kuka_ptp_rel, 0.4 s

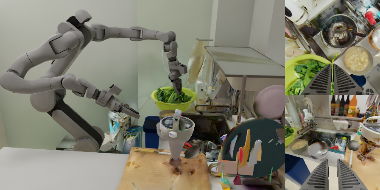R joints -115 -25 18 -161 28 -38 -3, 357 -205 210, 82 22 -53, 26 -97 0, 29. L joints -34 45 85 -82 -80 79 2, 604 238 188, 22 -2 -98, -60 -79 -12, 5. Camera 519 -1485 796, -10 93 -34, 99 10 0

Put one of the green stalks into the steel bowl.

R: GRIP(30.1)
L: PTP_REL {A1 2.42, A2 -3.36, A3 0.17, A4 0.08, A5 -29.77, A6 -4.89, A7 32.07}
L: GRIP(2.0)
